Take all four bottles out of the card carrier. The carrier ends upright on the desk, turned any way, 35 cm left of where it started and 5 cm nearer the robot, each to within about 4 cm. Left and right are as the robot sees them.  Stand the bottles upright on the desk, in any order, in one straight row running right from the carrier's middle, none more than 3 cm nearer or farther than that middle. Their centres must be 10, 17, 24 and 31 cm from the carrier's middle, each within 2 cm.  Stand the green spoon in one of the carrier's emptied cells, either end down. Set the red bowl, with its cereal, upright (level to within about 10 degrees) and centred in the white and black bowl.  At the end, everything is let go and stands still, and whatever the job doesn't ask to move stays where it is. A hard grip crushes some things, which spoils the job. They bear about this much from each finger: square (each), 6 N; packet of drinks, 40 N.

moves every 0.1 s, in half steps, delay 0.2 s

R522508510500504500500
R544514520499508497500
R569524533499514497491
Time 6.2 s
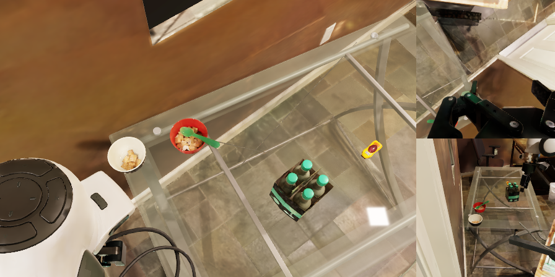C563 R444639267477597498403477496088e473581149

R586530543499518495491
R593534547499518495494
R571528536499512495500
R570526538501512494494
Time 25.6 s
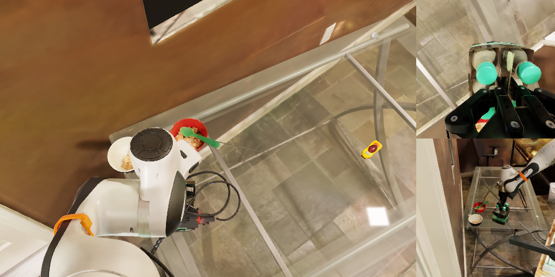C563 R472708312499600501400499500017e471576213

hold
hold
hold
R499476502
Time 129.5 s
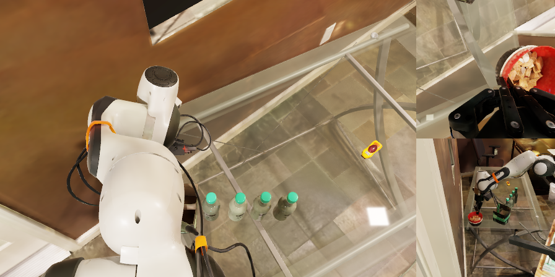C563 R448723355474596495405474484005e476605251

hold
hold
R502502501500500500519
R502502501500500500519
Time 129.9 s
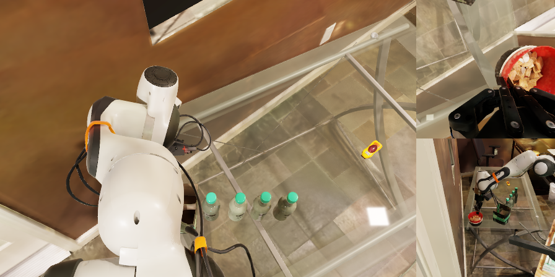C563 R448722355474596495405474483005e476604251

R500502500500500500517
R499502502500500500508
hold
hold
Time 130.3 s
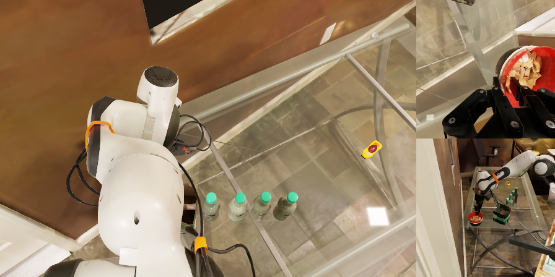C563 R448722355474597495405474484024e476604251

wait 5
R505478503
R511454504
R514420504
R515394502
R512386500
R508388498
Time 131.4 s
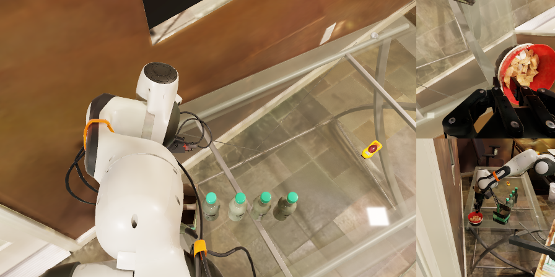C563 R449717356475597496405474483024e476602249

R505424496
R502456497
R499484497495504501500
R498498499495504501500
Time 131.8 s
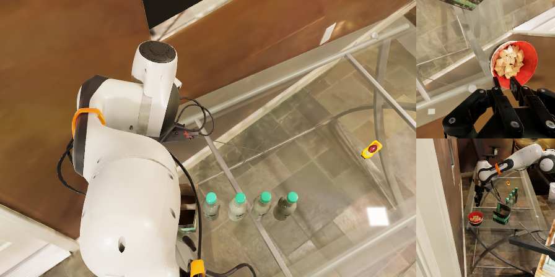C563 R451702356476597497405476481024e476597245

R500500500495504501500
R500500500496504502500
hold
R499498506
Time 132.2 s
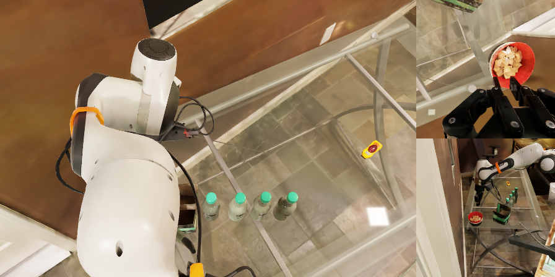C563 R451702355476597496405475482024e476596244

R499498506
R497500505
R497502505
R496502502
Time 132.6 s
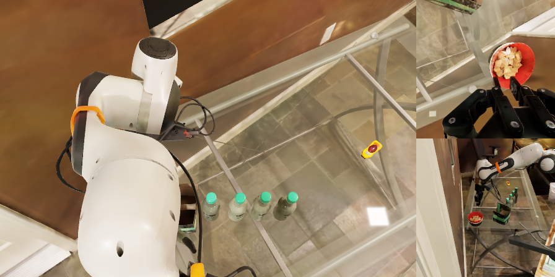C563 R451701355476597496405475483024e476596244

R496500502
hold
hold
hold
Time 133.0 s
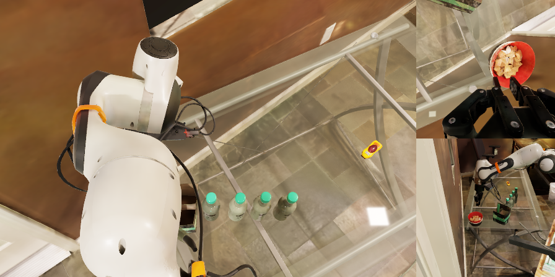C563 R451702356475597496405475484024e476597245

hold
hold
hold
hold
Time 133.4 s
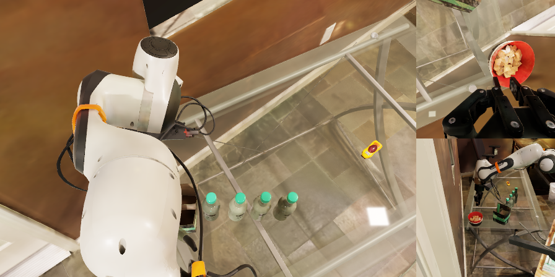C563 R451701356475597496405474484024e476597245

hold
hold
hold
hold
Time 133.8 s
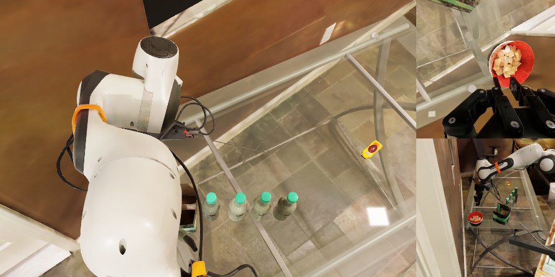C563 R451701356475597496405474484024e476597245

hold
hold
hold
hold
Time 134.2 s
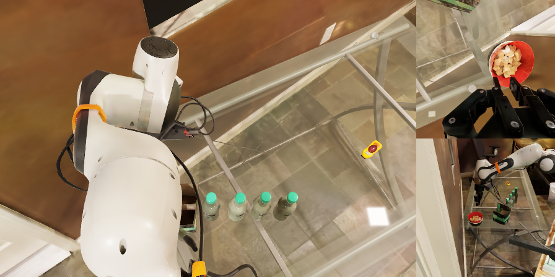C563 R451701356475597496405474484024e476597245

done
